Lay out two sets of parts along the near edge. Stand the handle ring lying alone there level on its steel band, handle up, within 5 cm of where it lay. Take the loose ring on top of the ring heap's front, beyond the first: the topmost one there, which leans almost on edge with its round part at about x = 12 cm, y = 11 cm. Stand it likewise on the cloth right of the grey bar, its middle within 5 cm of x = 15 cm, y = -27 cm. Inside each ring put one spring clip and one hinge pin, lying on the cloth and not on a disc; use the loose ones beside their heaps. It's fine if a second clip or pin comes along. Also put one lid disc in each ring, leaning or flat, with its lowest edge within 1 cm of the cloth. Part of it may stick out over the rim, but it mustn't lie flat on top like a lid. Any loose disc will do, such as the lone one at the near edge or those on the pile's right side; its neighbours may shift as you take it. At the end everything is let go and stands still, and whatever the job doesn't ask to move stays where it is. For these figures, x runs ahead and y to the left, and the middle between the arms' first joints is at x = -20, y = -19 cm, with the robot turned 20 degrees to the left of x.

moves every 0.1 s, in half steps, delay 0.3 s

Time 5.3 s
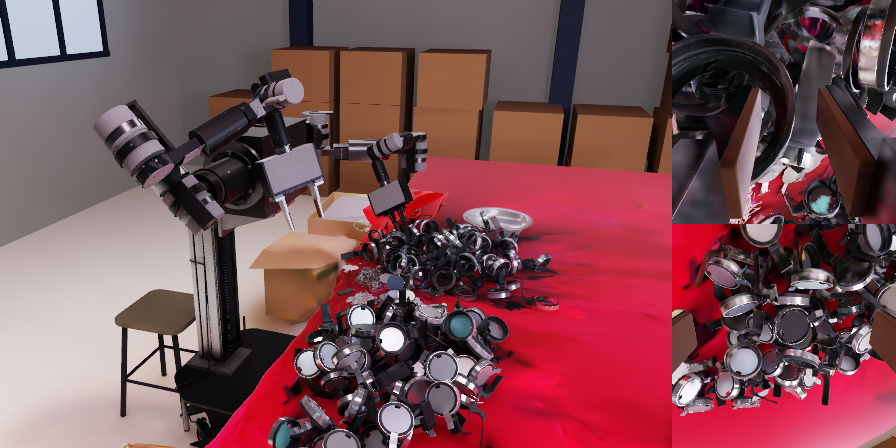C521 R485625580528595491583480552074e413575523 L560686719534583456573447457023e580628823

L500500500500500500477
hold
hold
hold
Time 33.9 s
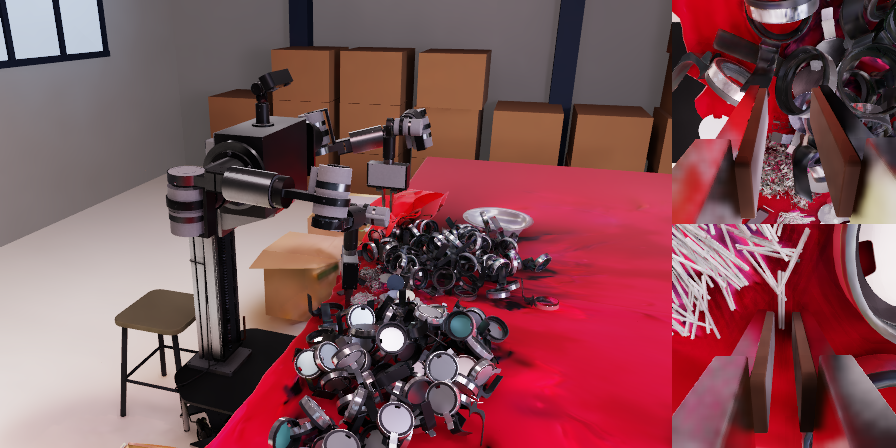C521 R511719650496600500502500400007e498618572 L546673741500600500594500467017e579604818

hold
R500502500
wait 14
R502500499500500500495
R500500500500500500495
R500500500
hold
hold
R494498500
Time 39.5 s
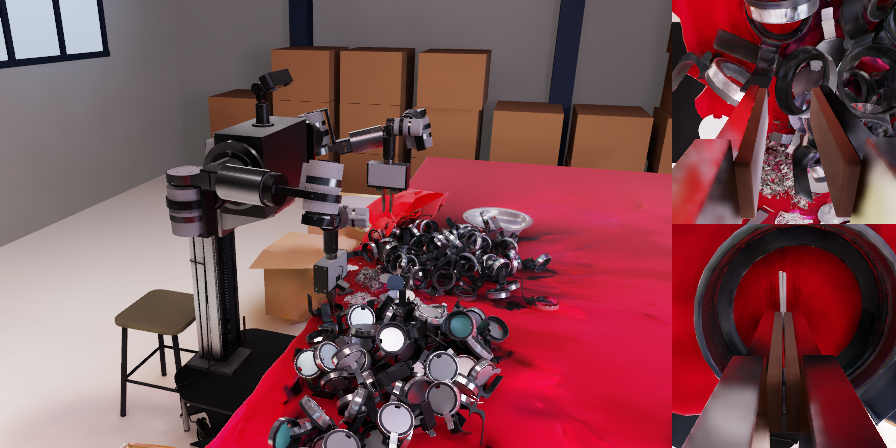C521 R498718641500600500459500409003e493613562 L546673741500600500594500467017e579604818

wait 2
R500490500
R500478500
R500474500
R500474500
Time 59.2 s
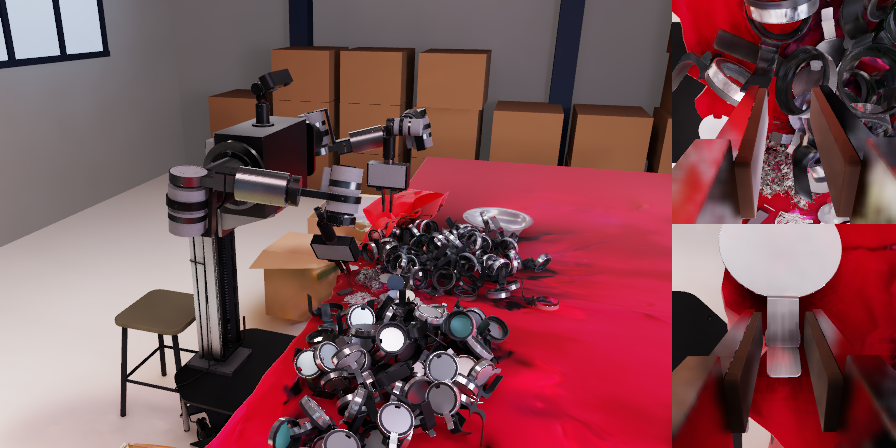C521 R510718712527584547592491462017e506626599 L546673741500600500594500467017e579604818

R502500499500500500495
R502500499500500500495
R502494499500500500504
R502486499
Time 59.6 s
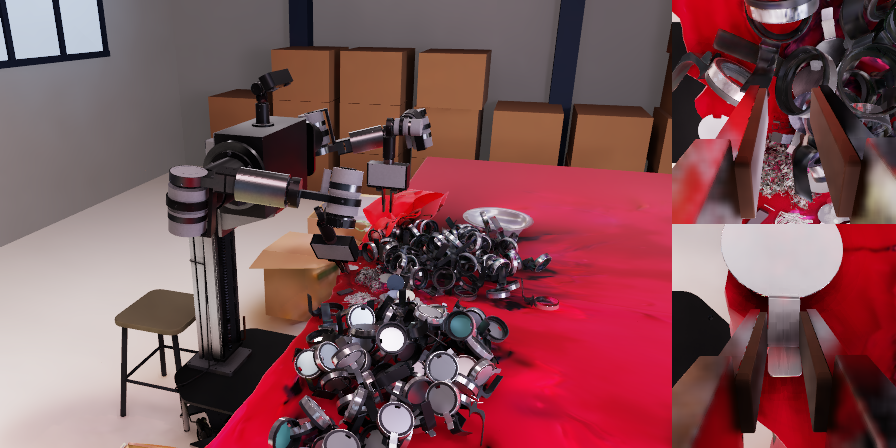C521 R510717712527584547592492462013e505627598 L546673741500600500594500467017e579604818

R500480500
R500476500e499504490
R498476501e498510488
R496478501
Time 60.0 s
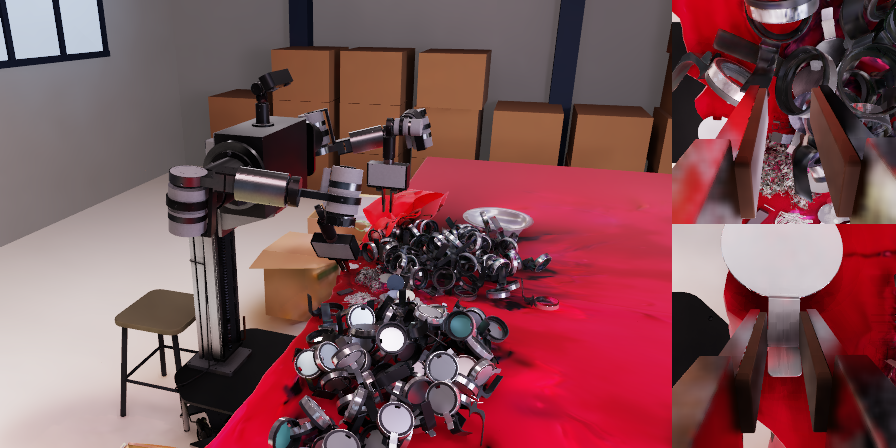C521 R510715712527584547592492461013e505626598 L546673741500600500594500467017e579604818

R493478498
R489478498
R487480498
R487480498e498506494
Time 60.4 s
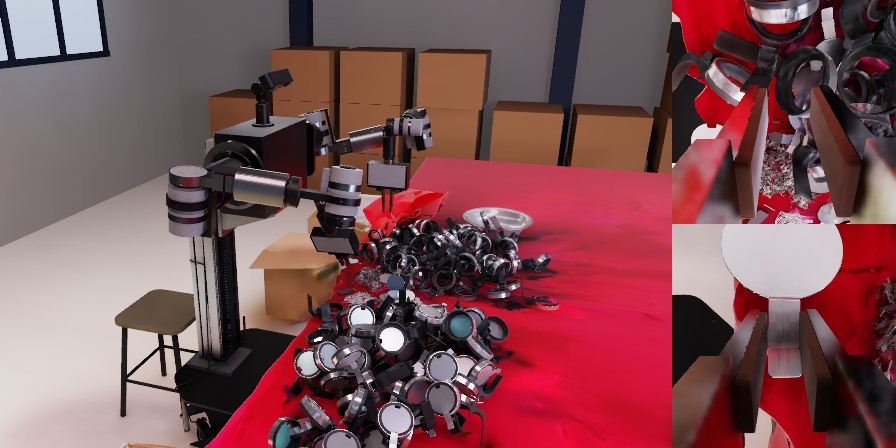C521 R510710712527584547592492462013e505625597 L546673741500600500594500467017e579604818

R489480498e498510494
R487480500
R487480500
R487480498
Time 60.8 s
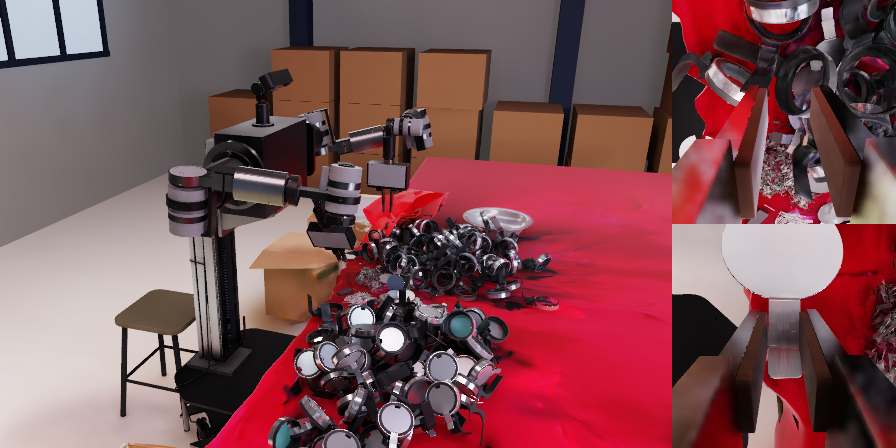C521 R507706711527584547592491462013e505624596 L546673741500600500594500467017e579604818

R487482498
R489482498
R494490500
hold
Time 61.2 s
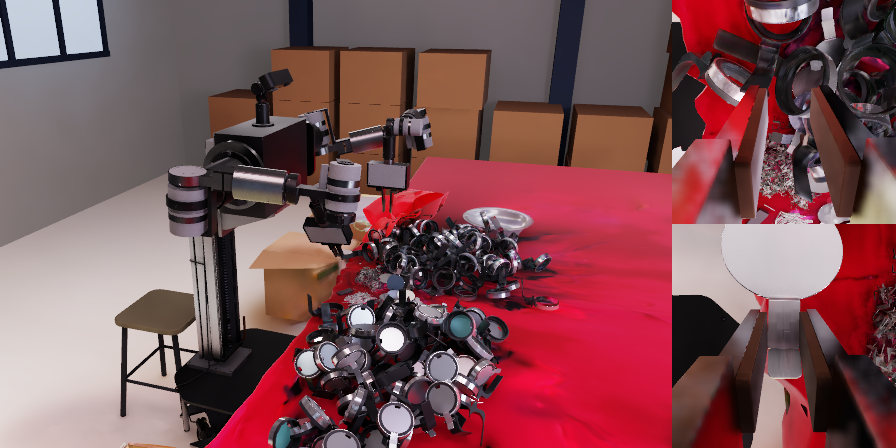C521 R504702711527584547592492462013e505622596 L546673741500600500594500467017e579604818

hold
hold
hold
R501500497e499502498
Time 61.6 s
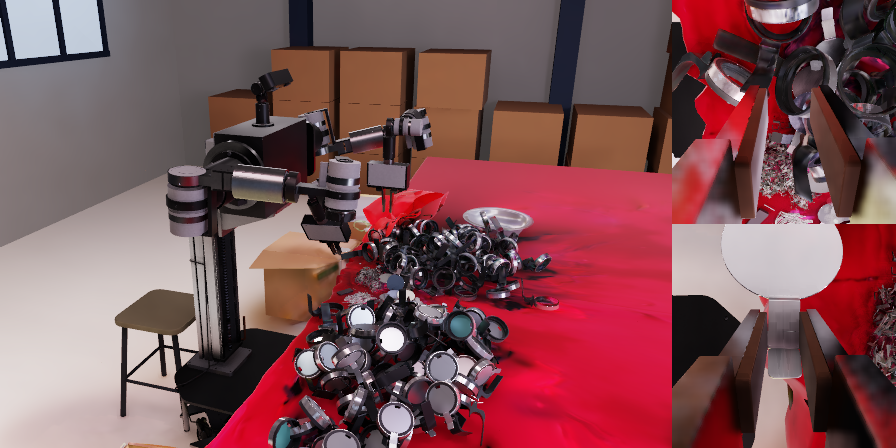C521 R503700711527584547592492462013e505621596 L546673741500600500594500467017e579604818

R501502491499508504500e499504496
R503502484499518509500e498506494
R503502478500524513500e499508490
R502504470499530515500e497510486
R503504461498538518500e497514486
R502502457499544522500e496516482
R500502451499548522500e495516480
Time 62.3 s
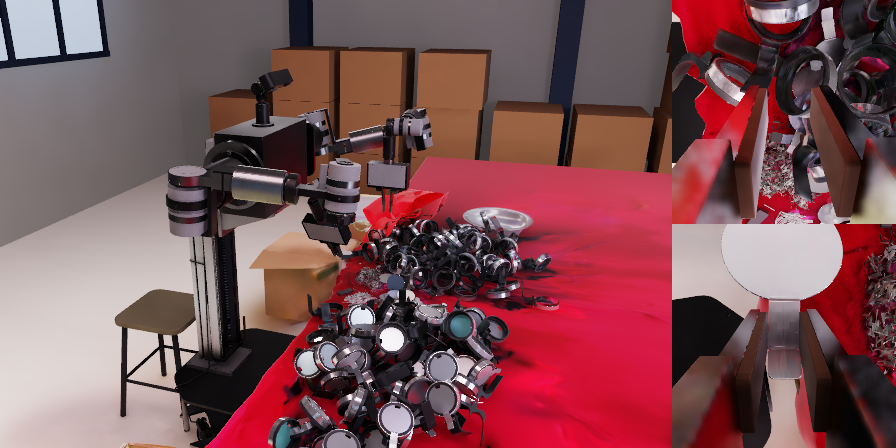C521 R504701707528586542585498448013e505623594 L546673741500600500594500467017e579604818

R500504445499552522500e495518480
R496502440497556522500e495520479
R492500437495558523500e493520481
R491500433495558521500e493522479
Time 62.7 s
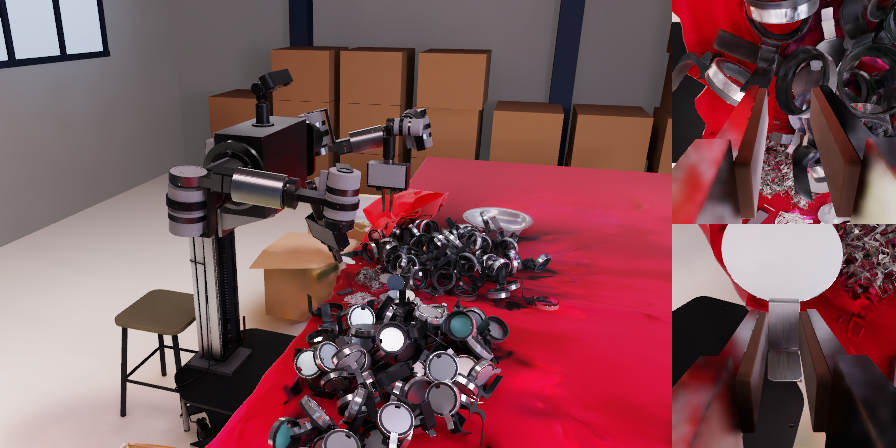C521 R504701696526591531560509421013e504626591 L546673741500600500594500467017e579604818

R488498432494560519500e493522479
R487496433493560517500e493520479
R485496433493558515500e493520479
R483494434492558513500e491522480
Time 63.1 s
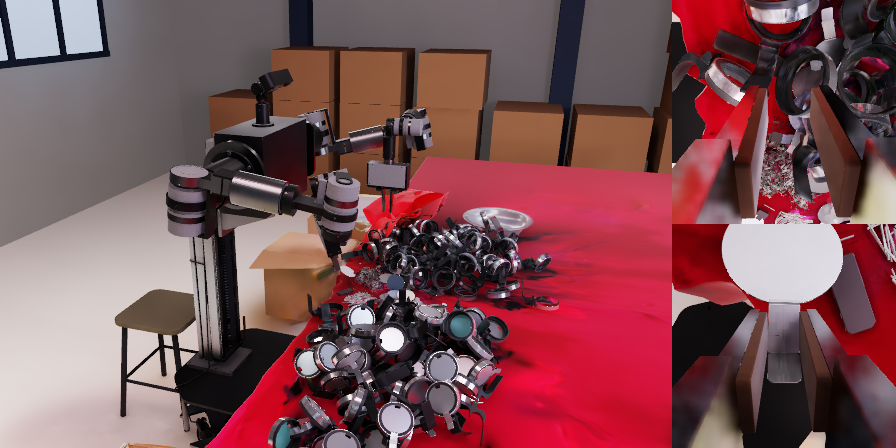C521 R502701681521596516517512402013e503630587 L546673741500600500594500467017e579604818

R483492434491554512500e491520482
R482490438491550510500e491518482
R484490442490548508500e493516486
R484490448489542506500e493516486
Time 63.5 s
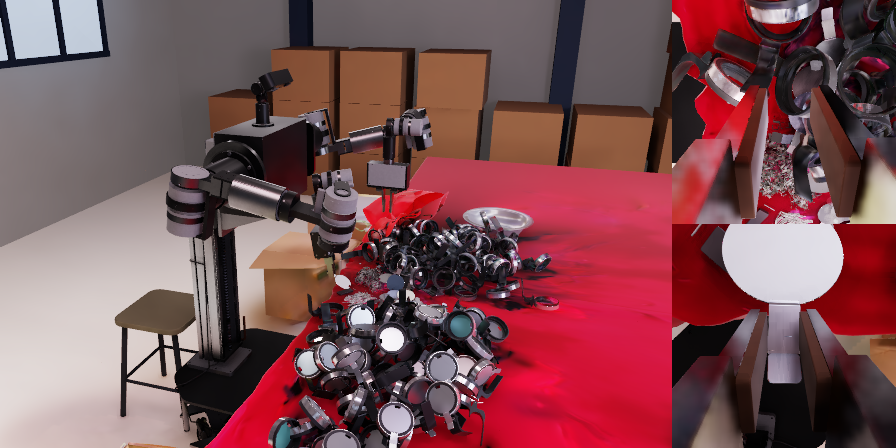C521 R499700666514599501470505405013e501635583 L546673741500600500594500467017e579604818

R486490454491536505500e493514487
R488492462493532505500e493512486
R489494468494526502500e495510491
R492494477496518499500e495506493
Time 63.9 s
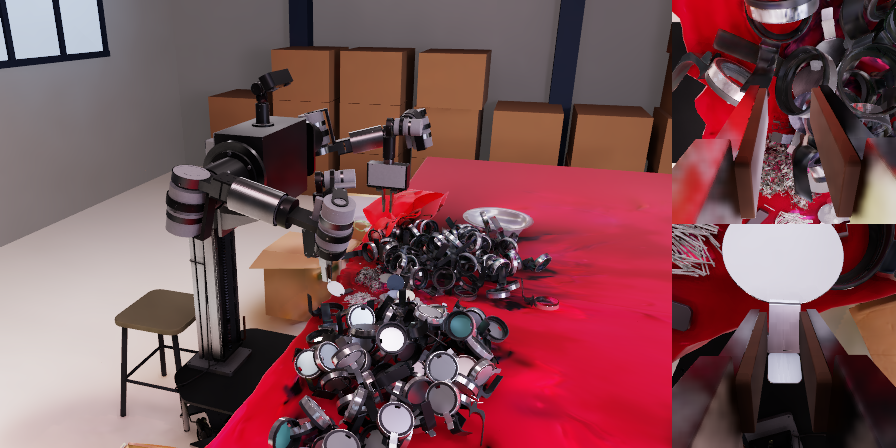C521 R495698653507599489439495421013e500638580 L546673741500600500594500467017e579604818

R495496487496508501500e499502498
R499500496e499502498
hold
hold
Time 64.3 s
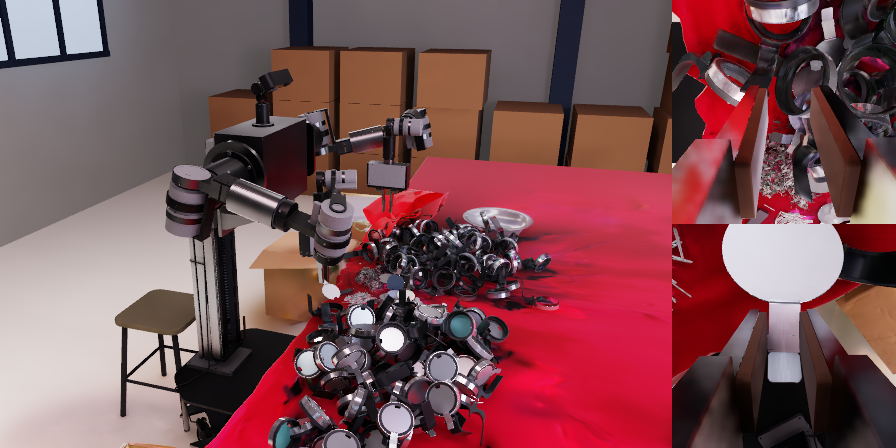C521 R493696647503599484426491433013e499640578 L546673741500600500594500467017e579604818

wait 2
R500510500
R501518497
R501520497
R501522497
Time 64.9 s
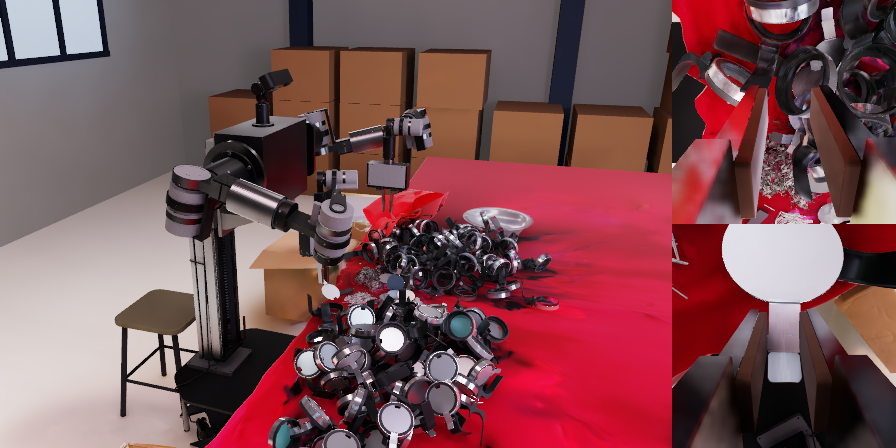C521 R493697646503599483426491433013e498640578 L546673741500600500594500467017e579604818

R499522498
R499522498e498496494
R500524500e500494494
R501522497
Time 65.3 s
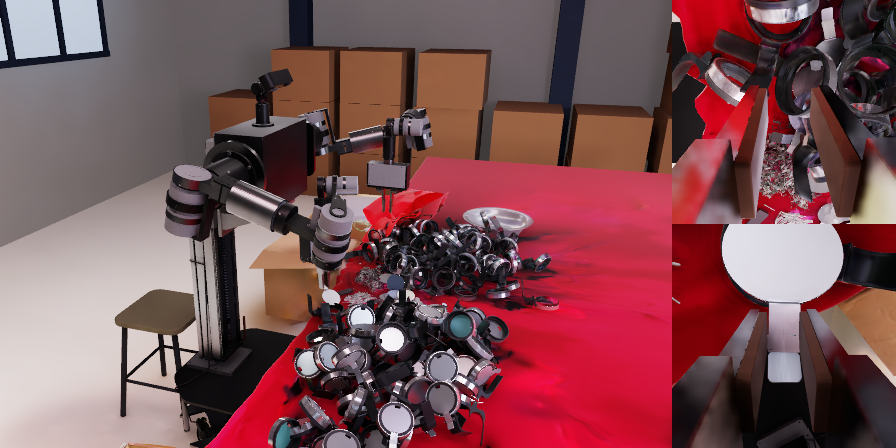C521 R493701646503599483426491433013e498642577 L546673741500600500594500467017e579604818

R499512498
R500510500
R500514500
R500514500
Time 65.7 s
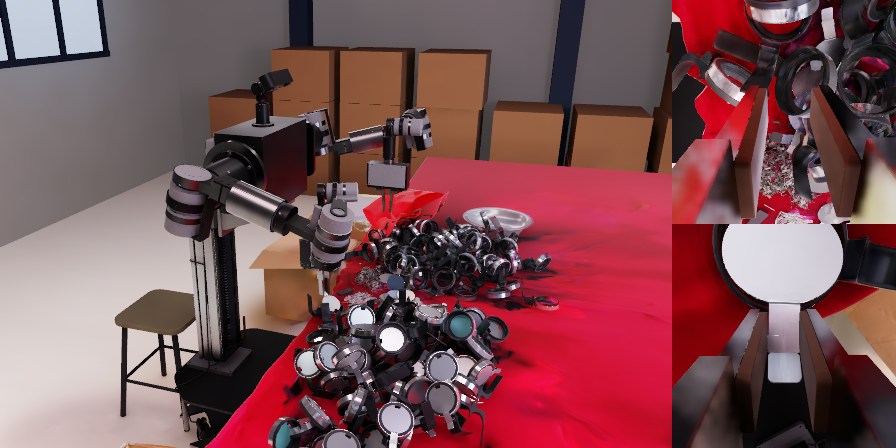C521 R493706646503599483426491433013e497643576 L546673741500600500594500467017e579604818

R500512500e501492496
R499506498500500500514e501490496
R499500498500502500509
hold
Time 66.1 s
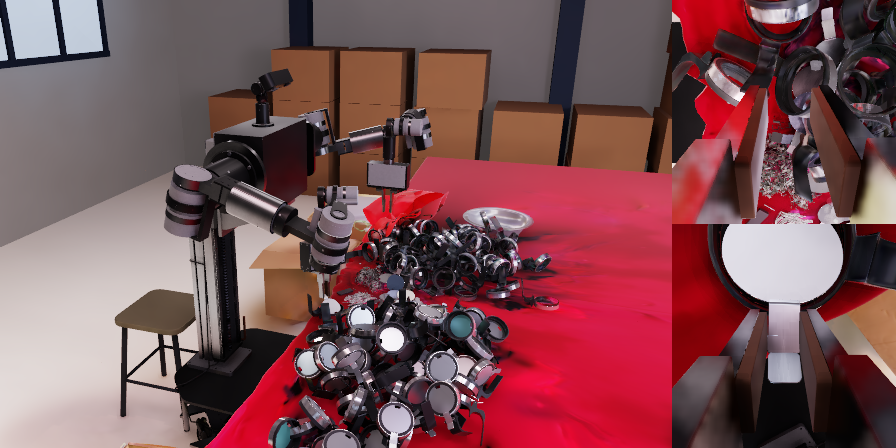C521 R493708646503599484426491433013e497644576 L546673741500600500594500467017e579604818

hold
hold
hold
hold
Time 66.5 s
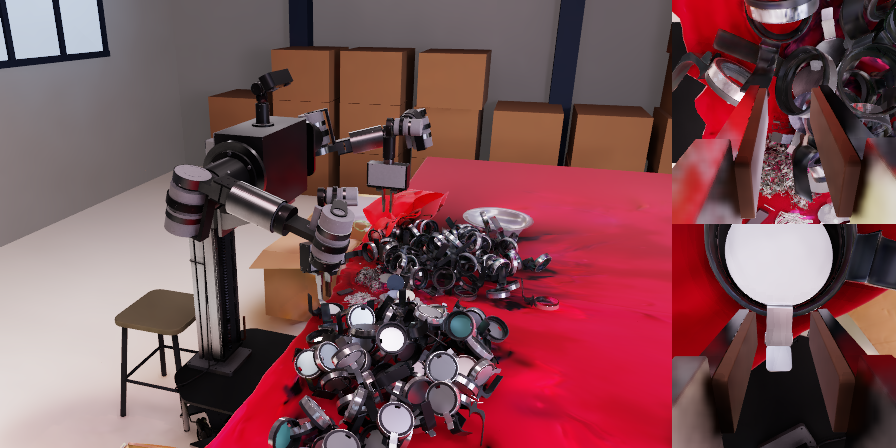C521 R493709646502599484426491434022e497643575 L546673741500600500594500467017e579604818

R500492500
R500482500
R500476500
R500476500
R503478501499500498494e506470500
R503478501499500498494e506468500
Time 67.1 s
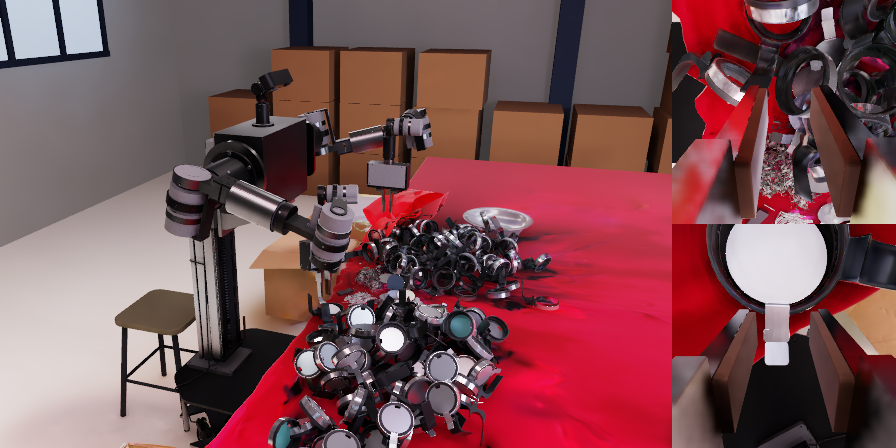C521 R493706646502599484426491434022e497641575 L546673741500600500594500467017e579604818

R502486499500500500490
R500496500500500500492
hold
hold
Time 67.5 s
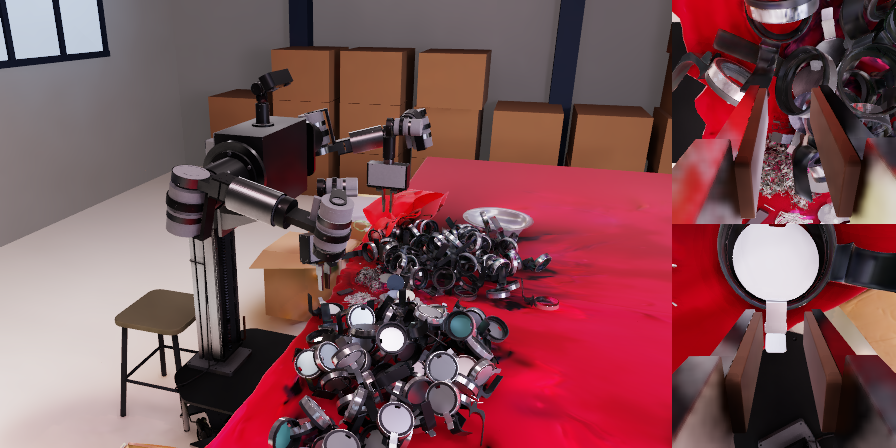C521 R493702646503599483425491434014e498637576 L546673741500600500594500467017e579604818

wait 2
L499504498e501500496
L497510491500494500500e500498487
L491516482502486499500e498492475
L489524474501480497500e496488465
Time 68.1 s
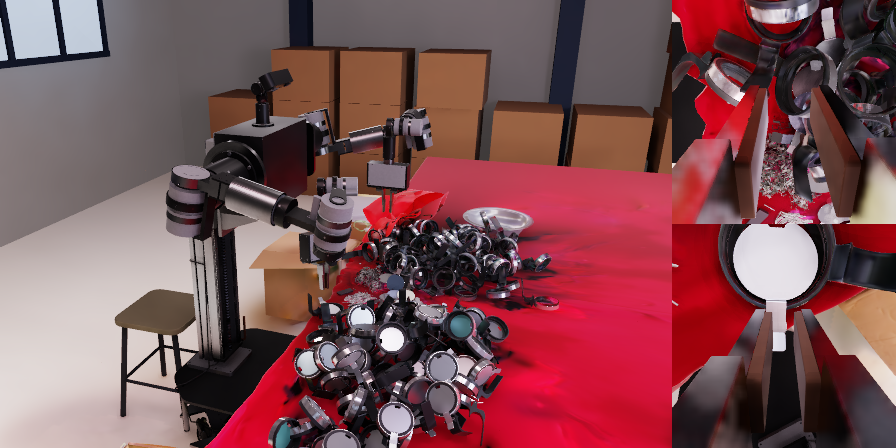C521 R493701646503599483425491434009e499636576 L546673741500600500594500467017e579604818

L485532469501474496500e496486459
L482538466501472496500e493484451
L479542465501470496500e489482446
L479546465500466494500e487482441
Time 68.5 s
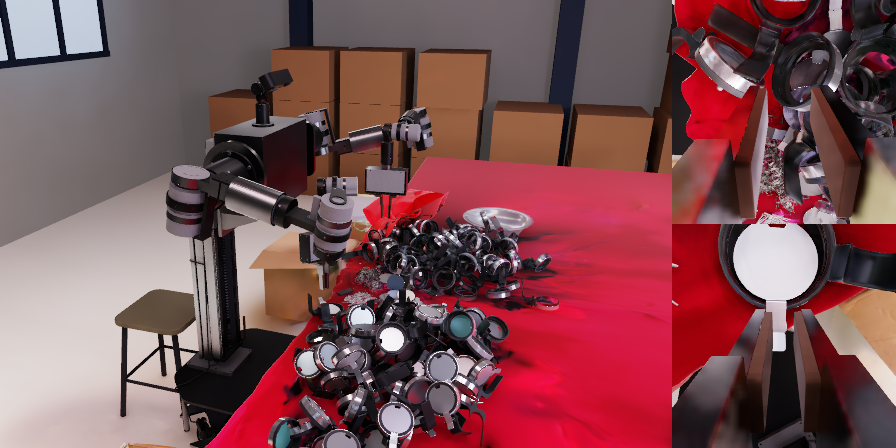C521 R493701646503599483426491434009e499636576 L544678736501600500598499479017e578602812

L480550467500464494500e485482440
L479552469500464494500e483482440
L480550473498466494500e481484441
L484548478498466494500e481484445
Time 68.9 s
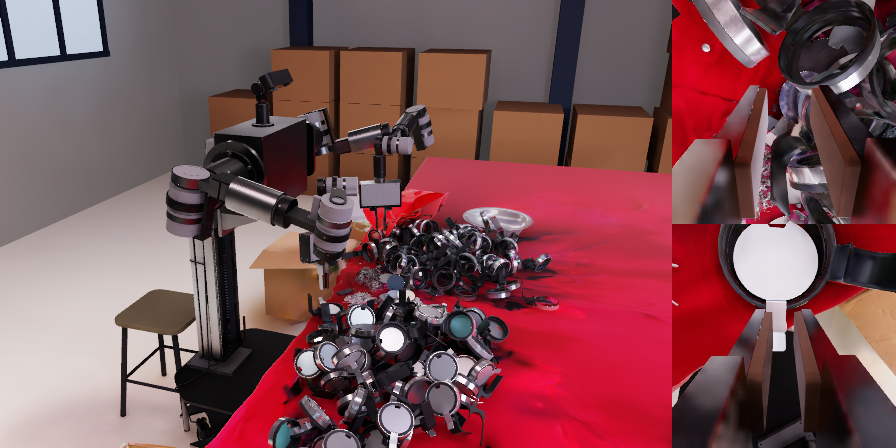C521 R493701646503599483425491434009e499636576 L540688728505600501600495505017e576598800

L488546483500468494500e479486446
L488544485498472494500e478488450
L490538489498476494500e481490458
L494530494499480496500e483492466
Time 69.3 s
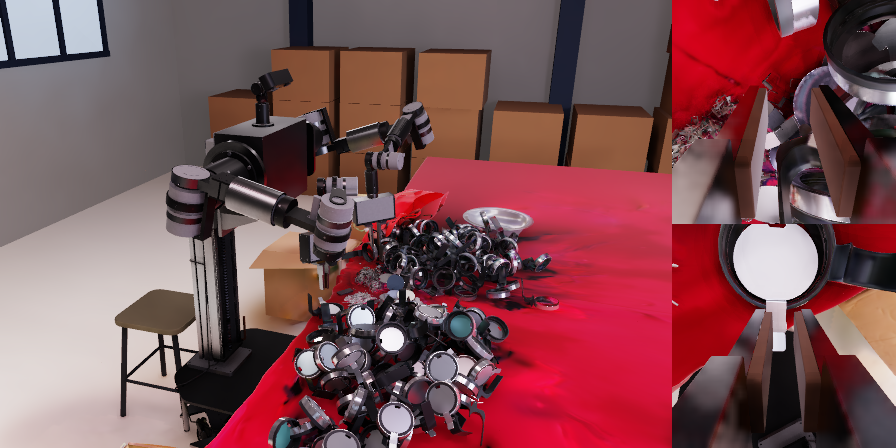C521 R493701646503599483425491434009e499636576 L536699722509600501594491533017e572595788

L496522495499486496500e488494477
L497512499499492498500e493498486
Le498500494
hold
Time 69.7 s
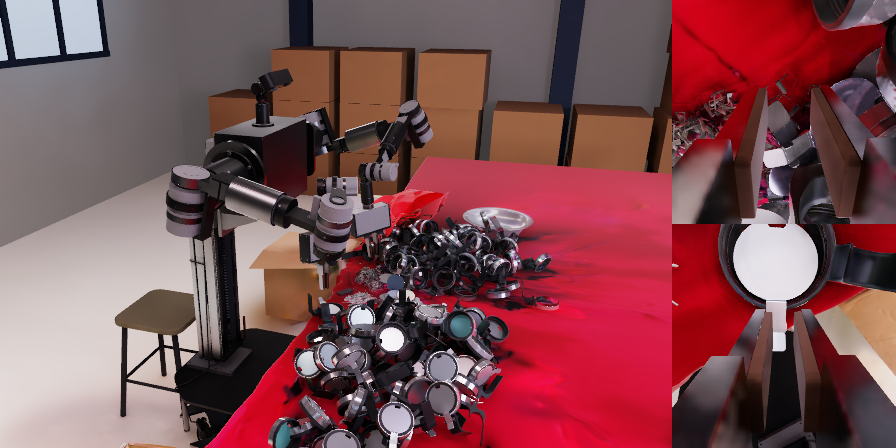C521 R493701646503599483425491434009e499636576 L534707720512599501587489549018e568593780

hold
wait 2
L501506504500512500482
L503512508500522500482
L503516509499520503500
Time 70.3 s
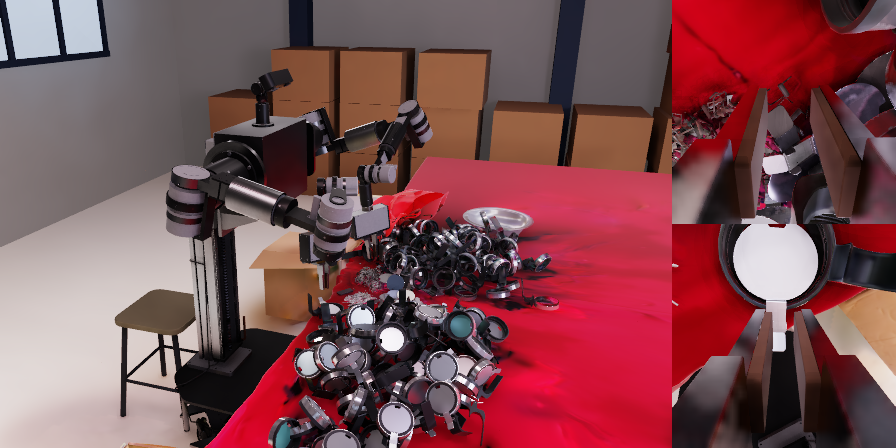C521 R493701646503599483425491434009e499636576 L534708720513599501585488551018e568593778

L503516508499516503500
L502514506500512500500
L501512504
L501512502
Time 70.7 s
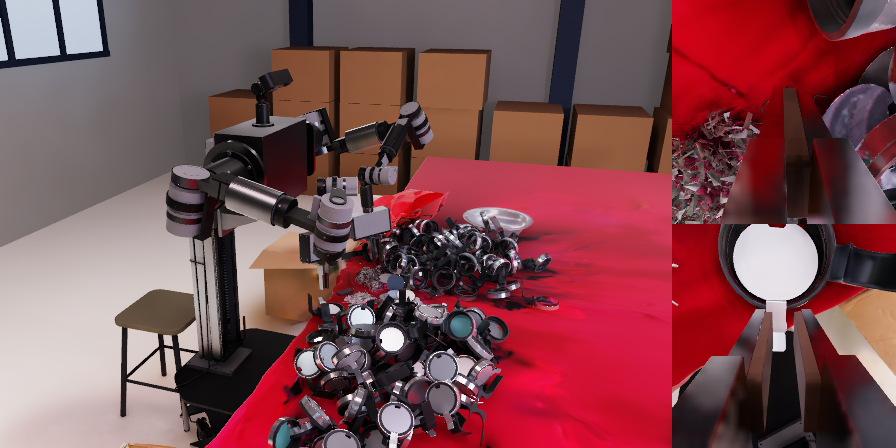C521 R493701646503599483425491434009e499636576 L534710721512599499592489539000e569594780

L500512500
L502510499e505518502
L502508499e506518504
L500510500
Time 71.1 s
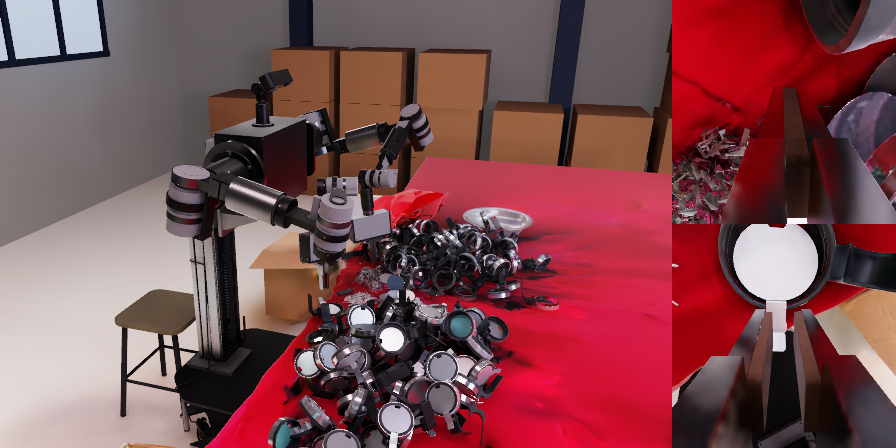C521 R493701646503599483425491434009e499636576 L534713722512599499593489535000e570596781

L500508500
L500506500
L502506499
L502506499
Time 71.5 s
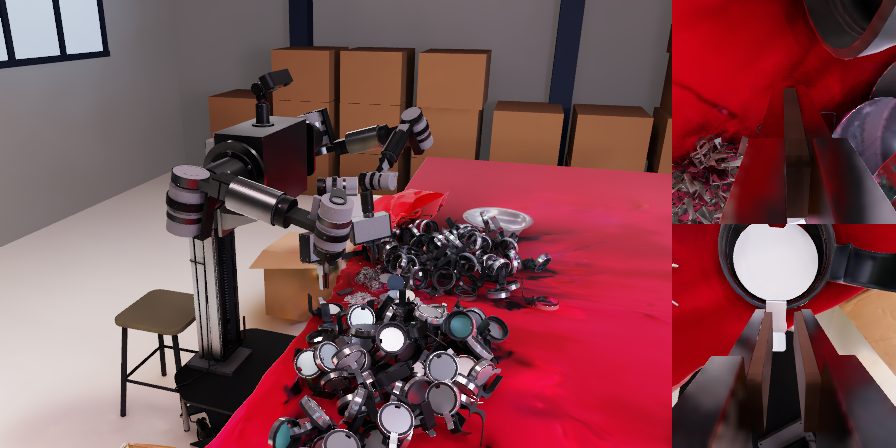C521 R493701646503599483425491434009e499636576 L535715722512599499593489535000e570599781

L500506500
L500506500
L500504500
L501504497
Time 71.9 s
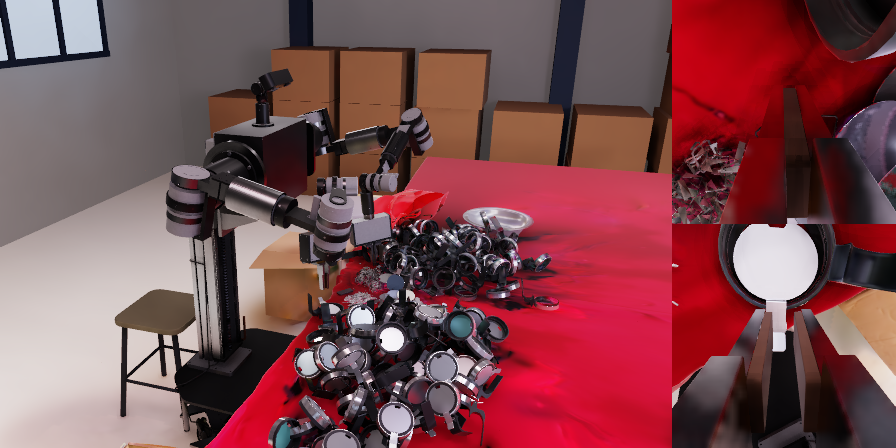C521 R493701646503599483425491434008e499636576 L535716722512599499593489535000e571600781

L501504497e503514503
L501504497e506514504
L501504497
L502504499
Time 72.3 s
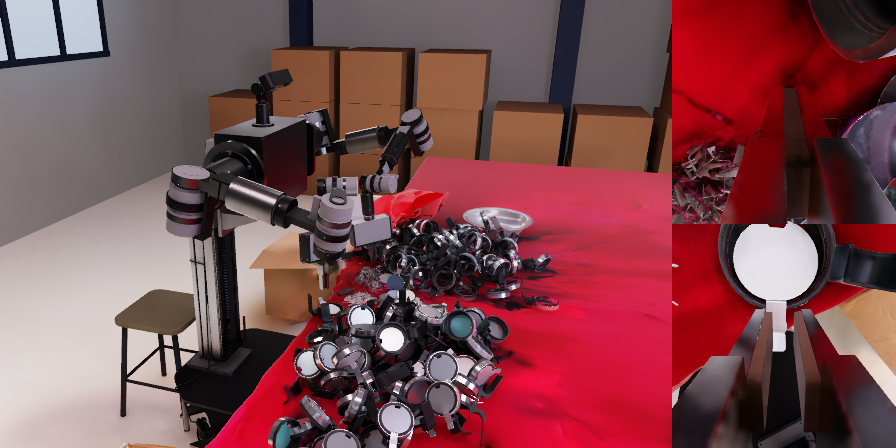C521 R493701646503599483425491434008e499636576 L535717722512599499593489535000e571601780

hold
L500504500
L500506500
hold
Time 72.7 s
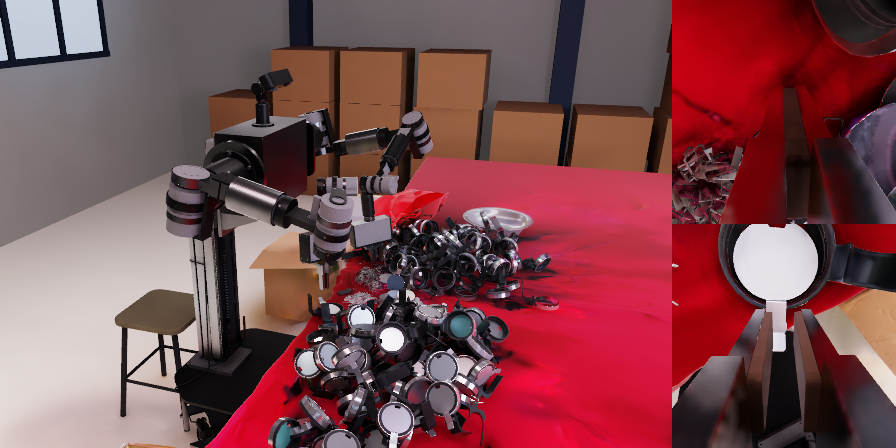C521 R493701646503599483425491434008e499636576 L535718721512599499593489535000e571603781

hold
hold
hold
hold
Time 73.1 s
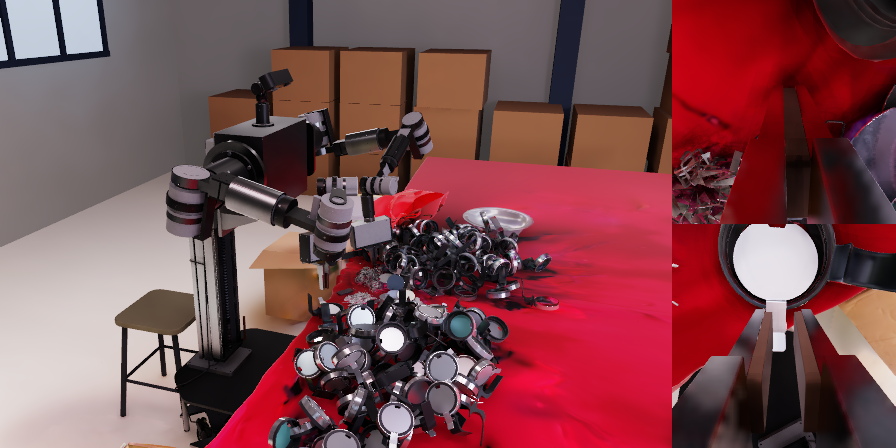C521 R493701646503599483425491434008e499636576 L535718721512599499593489535000e571603780

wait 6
L500502500
hold
hold
hold
hold
L494500502
L491500505
L487500505
L483502506
L480502503
L500500500
L500500500
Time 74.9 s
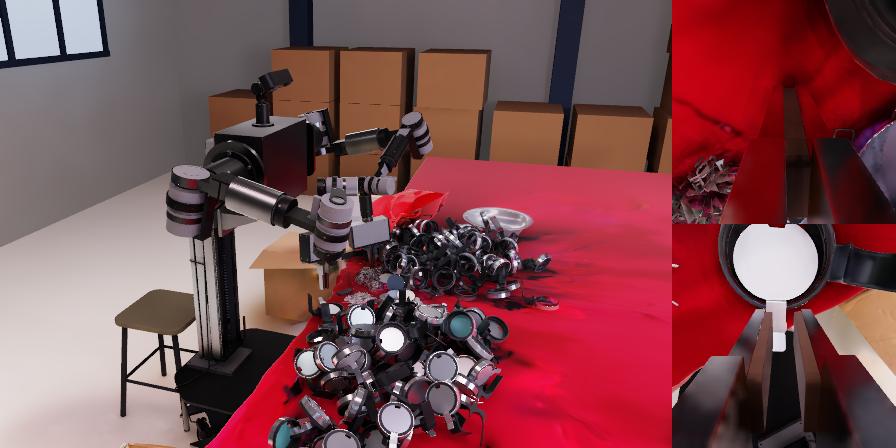C521 R493701646503599483425491434008e499636576 L534718722512599499593489535000e571603780

L490502501
L496500501
hold
hold
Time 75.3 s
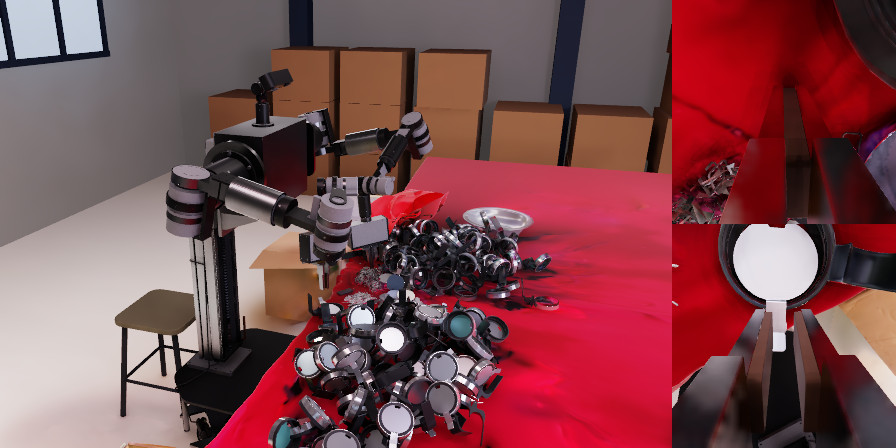C521 R493701646503599483425491434008e499636576 L532719722512599499593489535000e571603779

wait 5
L502496499500498500505
L501490497
L503492497501494502500
L506498498503490501500
L506500498503488501500
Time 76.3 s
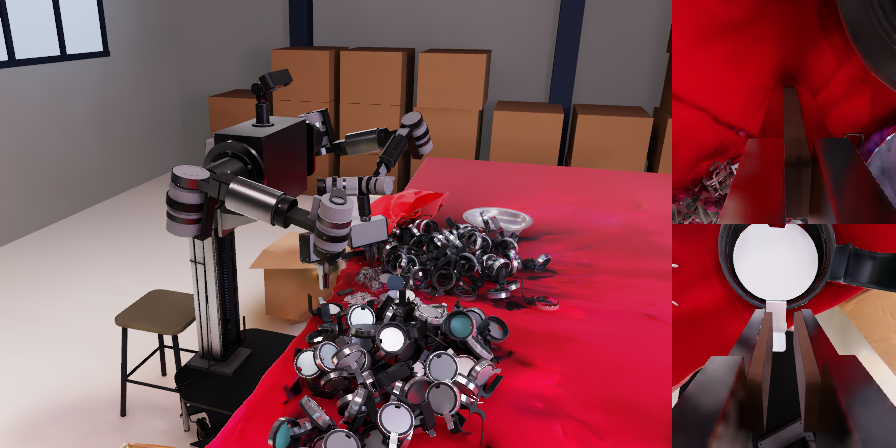C521 R493701646503599483425491434008e499636576 L532718722512599499593489536000e570603779

L504500499501492504500
L504500499501492504500
L504500499503490501500
L503500497503492501500
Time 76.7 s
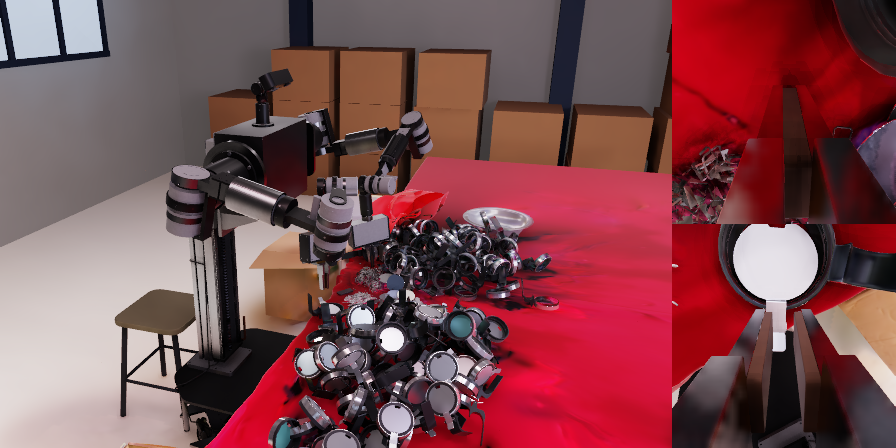C521 R493701646503599483425491434008e499636576 L533717722510599501590490542000e570603779

L503500497501492502500
L504502499501492502500
L502502499503494501500
L502504499
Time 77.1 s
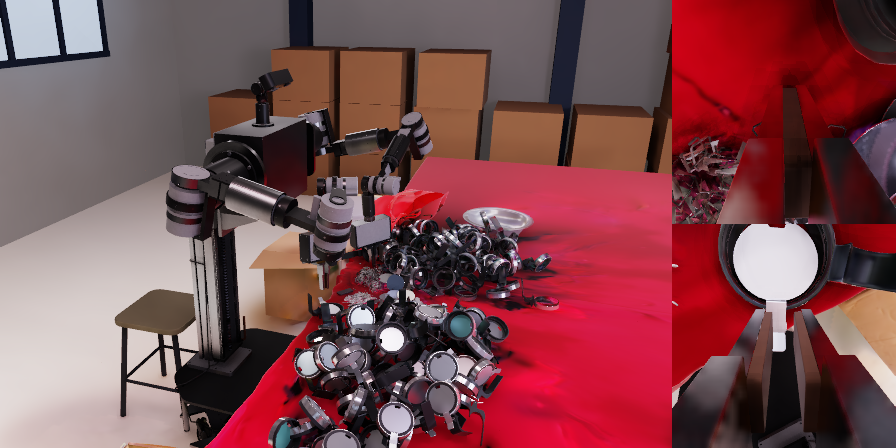C521 R493701646503599483425491434008e499636576 L534717721509600503588491547000e571603779

L502504499e503512503
L500504500e503512503
L499506498
L499504498
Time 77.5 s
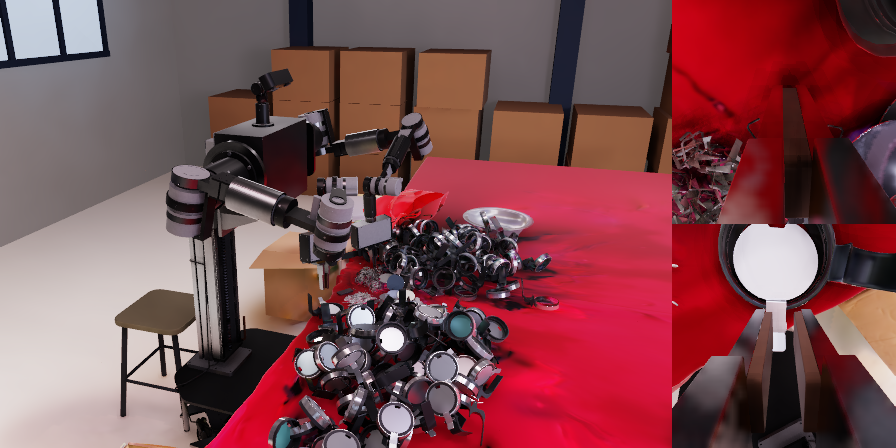C521 R493701646503599483425491434008e499636576 L535718721508600504586491550000e571604779

hold
hold
hold
hold
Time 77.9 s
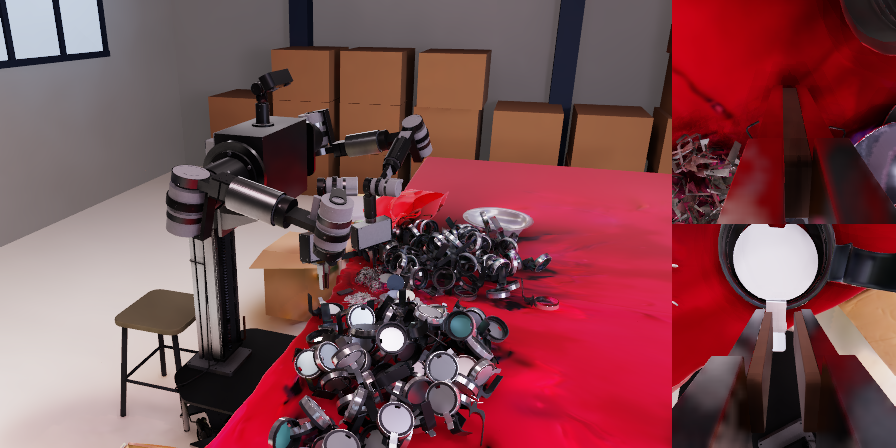C521 R493701646503599483425491434008e499636576 L535718721508600504586491550000e571605779

hold
L500502500
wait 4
L497502503
L491502505
L487502507
L487502507
L500500500
L500500500
L491504505
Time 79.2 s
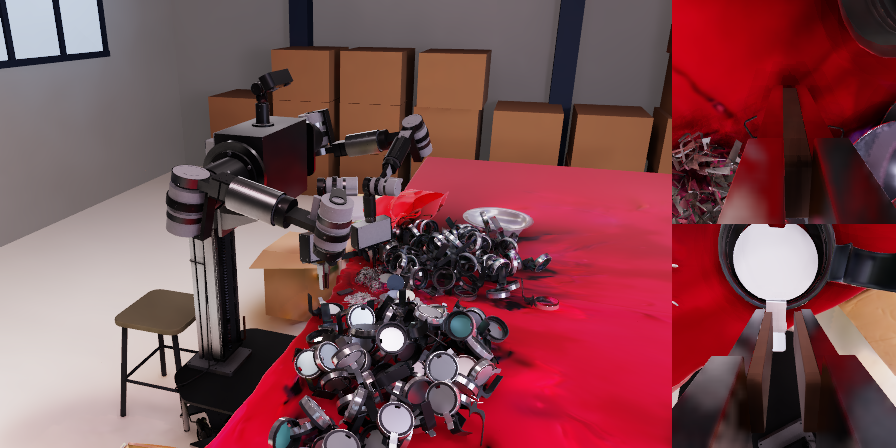C521 R493701646503599483425491434008e499636576 L534718721508600504586491550000e571605779

L496502501
hold
hold
hold
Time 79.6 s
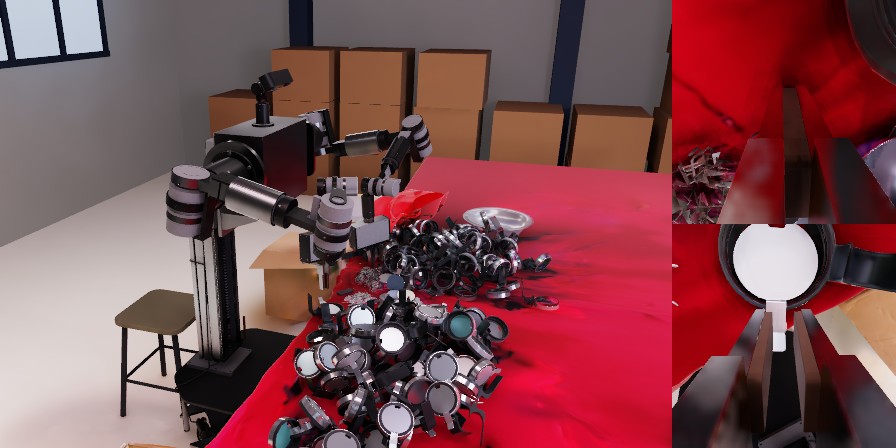C521 R493701646503599483425491434008e499636576 L533718722508600504586491550000e571605779

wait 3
L499492498
L501482497
L502480493500500500514
L499480492500500500508
L500480494498508501500
L502482493499514503500
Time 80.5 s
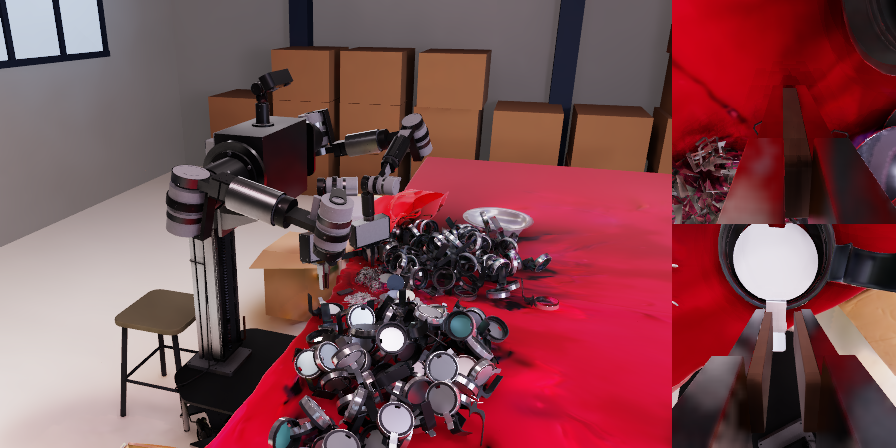C521 R493701646503599483425491434008e499636576 L533716721508600505586491550004e571604779

L501484496498520505506
L501484496498528505506
L501488497498524505500
L499490498498518505500
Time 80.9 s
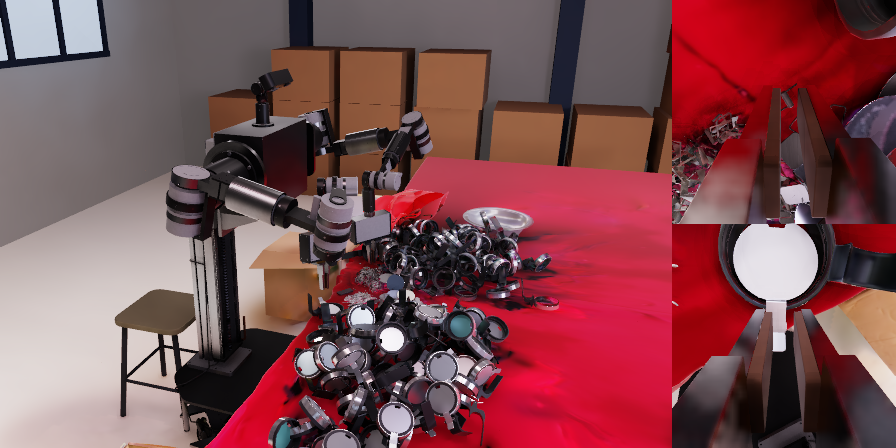C521 R493701646503599483425491434008e499636576 L533712720507600503590493543009e571603780

L500494500499508503500
hold
hold
hold
